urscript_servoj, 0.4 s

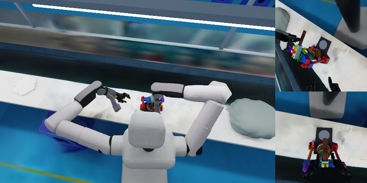R joints 131 23 -128 -113 22 -20 61, 308 -56 253, 0 0 -100, -1 100 0, 34. L joints -122 69 133 -109 -11 -35 -44, 370 154 259, 9 -61 -79, -42 69 -58, 40. Camera -113 34 1297, 47 3 -88, 2 -100 -2
servoj([2.2892, 0.4077, -2.2254, -1.9659, 0.3902, -0.3500, 1.0643]) # right
rq_move(131) # right
servoj([-2.1326, 1.2046, 2.3128, -1.9016, -0.1981, -0.6064, -0.7718]) # left
rq_move(110) # left

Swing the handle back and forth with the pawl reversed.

servoj([2.2947, 0.4044, -2.2315, -1.9660, 0.3933, -0.3524, 1.0580]) # right
rq_move(136) # right
servoj([-2.0570, 1.3195, 2.2737, -1.8715, -0.4657, -0.4357, -0.9150]) # left
rq_move(109) # left
